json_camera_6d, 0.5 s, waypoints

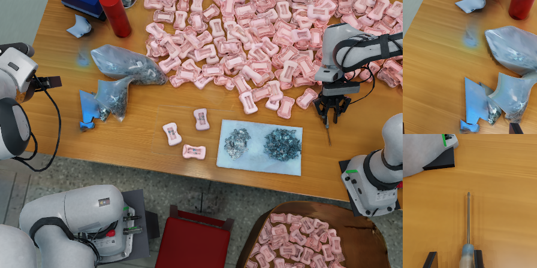R 493 -51 1224, 10 91 41, -99 10 3, 35. L -439 -134 863, -9 -20 98, 99 -15 6, 90. Camera 1179, 0 -28 -96
{"right": {"position": [0.493, -0.051, 1.224], "rotation": [0.012, 0.414, -0.910, -0.995, 0.097, 0.031], "gripper": 0.035}, "left": {"position": [-0.439, -0.134, 0.863], "rotation": [-0.131, -0.969, -0.211, 0.987, -0.147, 0.061], "gripper": 0.090}}

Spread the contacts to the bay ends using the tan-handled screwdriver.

{"right": {"position": [0.483, -0.049, 1.233], "rotation": [0.052, 0.399, -0.915, -0.997, 0.071, -0.026], "gripper": 0.036}, "left": {"position": [-0.439, -0.134, 0.863], "rotation": [-0.131, -0.969, -0.211, 0.987, -0.147, 0.061], "gripper": 0.090}}
